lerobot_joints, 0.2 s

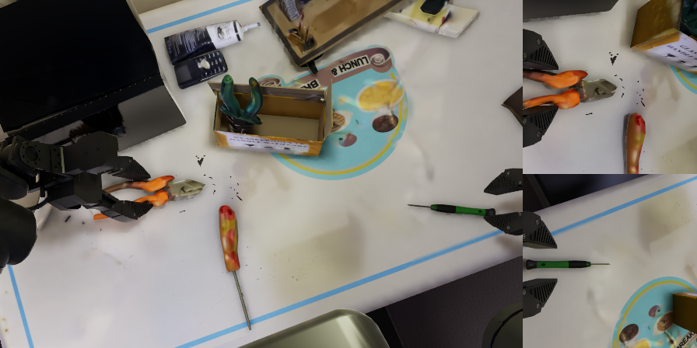R joints 63 -25 -53 -135 4 15 82, 167 -414 83, 19 37 -91, 89 -46 0, 38. L joints -39 43 -52 -95 -4 22 -75, 405 96 17, -12 -48 -87, -97 24 0, 45. Camera 144 -16 970, 22 -9 -97, -37 -93 0
{"right_j1.pos": 62.7, "right_j2.pos": -25.5, "right_j3.pos": -53.2, "right_j4.pos": -134.9, "right_j5.pos": 4.4, "right_j6.pos": 14.9, "right_j7.pos": 82.3, "right_grip.pos": 35, "left_j1.pos": -38.7, "left_j2.pos": 42.7, "left_j3.pos": -52.2, "left_j4.pos": -94.9, "left_j5.pos": -3.9, "left_j6.pos": 22.2, "left_j7.pos": -75.1, "left_grip.pos": 41}

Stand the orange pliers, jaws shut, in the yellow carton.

{"right_j1.pos": 62.7, "right_j2.pos": -25.5, "right_j3.pos": -53.2, "right_j4.pos": -134.9, "right_j5.pos": 4.4, "right_j6.pos": 14.9, "right_j7.pos": 82.3, "right_grip.pos": 36, "left_j1.pos": -38.4, "left_j2.pos": 42.9, "left_j3.pos": -52.1, "left_j4.pos": -95.0, "left_j5.pos": -3.9, "left_j6.pos": 22.1, "left_j7.pos": -75.0, "left_grip.pos": 0}
